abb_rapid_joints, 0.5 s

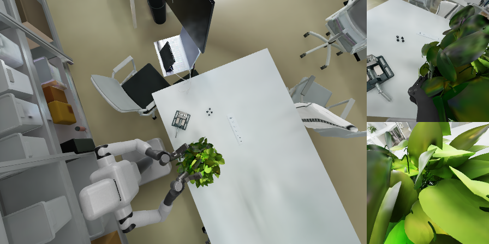R joints 31 28 -33 -112 87 42 -58, 549 -109 172, 81 23 -54, 11 -96 -24, 10. L joints -27 -3 35 -102 -61 39 75, 550 13 173, 84 -2 -54, 13 -96 24, 9. Camera 518 122 1332, 4 9 -100, 92 -38 0
T_ROB_R: MoveAbsJ [30.8,28.4,-32.9,-112.3,86.6,42.1,-58.2], vmax, fine, tool0;
T_ROB_R: g_MoveTo 10.2;
T_ROB_L: MoveAbsJ [-27.1,-3.4,34.8,-102.4,-61.0,38.8,74.5], vmax, fine, tool0;
T_ROB_L: g_MoveTo 9.2;

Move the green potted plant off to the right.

T_ROB_R: MoveAbsJ [23.8,32.9,-27.2,-119.0,88.1,38.0,-64.6], vmax, fine, tool0;
T_ROB_R: g_MoveTo 0.0;
T_ROB_L: MoveAbsJ [-31.0,-4.9,39.3,-97.4,-63.2,39.2,69.6], vmax, fine, tool0;
T_ROB_L: g_MoveTo 0.0;
